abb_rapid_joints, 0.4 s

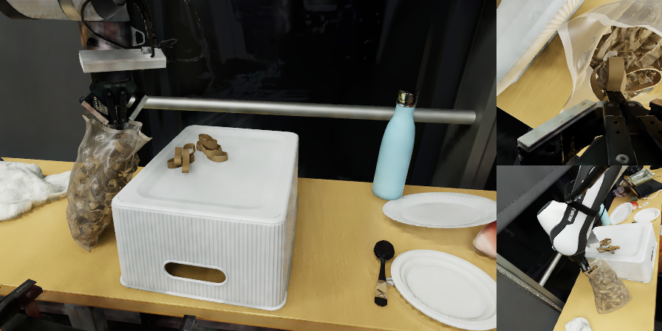R joints 4 33 12 -99 -7 131 -30, 643 175 184, -3 3 -100, -75 66 4, 3. Camera 88 -268 443, 86 25 -45, 29 -96 1
MoveAbsJ [3.8,33.2,12.4,-98.8,-6.9,131.0,-29.7], vmax, fine, tool0;
g_MoveTo 3.1;

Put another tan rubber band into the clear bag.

MoveAbsJ [3.9,33.4,11.9,-98.6,-8.5,131.9,-30.7], vmax, fine, tool0;
g_MoveTo 24.7;
